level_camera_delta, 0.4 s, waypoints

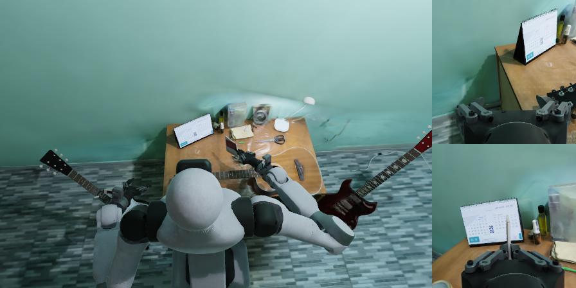R 110 1180 668, -61 32 72, 79 20 58, 5. L -401 1177 481, 18 59 79, 98 -1 -21, 90. Camera 1383, 0 86 51, 100 1 0

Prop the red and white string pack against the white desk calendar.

R450520536500462463495
